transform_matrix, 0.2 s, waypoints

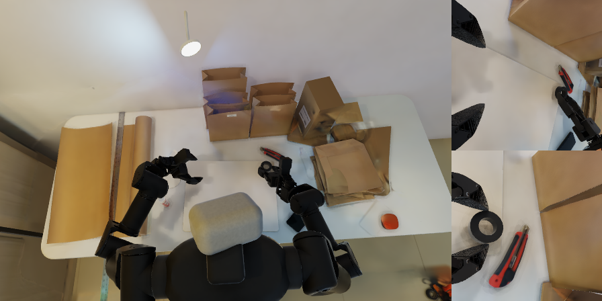R 454 -224 43, 69 19 -70, 5 -98 -21, 59. L 444 102 114, 17 -64 -74, -97 -26 0, 92. Camera 19 -11 1317, 39 -1 -92, -6 -100 -2
right matrix: 0.726 0.050 0.686 0.454 -0.108 -0.977 0.185 -0.224 0.679 -0.209 -0.704 0.043; gripper: 0.059
left matrix: 0.191 -0.966 0.175 0.444 -0.720 -0.259 -0.644 0.102 0.668 -0.003 -0.744 0.114; gripper: 0.092

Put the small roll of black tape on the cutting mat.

right matrix: 0.727 0.051 0.684 0.452 -0.106 -0.977 0.185 -0.223 0.678 -0.207 -0.705 0.028; gripper: 0.018
left matrix: 0.190 -0.966 0.175 0.444 -0.720 -0.258 -0.645 0.102 0.668 -0.004 -0.744 0.114
